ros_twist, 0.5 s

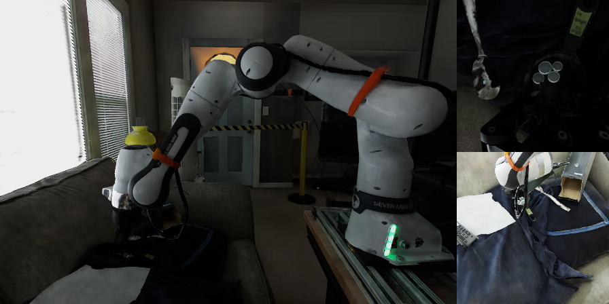R 727 -38 114, 21 -2 -98, -30 95 -8, 29. Camera 335 561 535, 9 -98 -16, -100 -9 0

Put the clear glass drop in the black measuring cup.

twist: {linear: {x: -0.037, y: 0.001, z: 0.182}, angular: {x: 0.01, y: -0.01, z: -0.01}}
gripper: {position: 0.073}
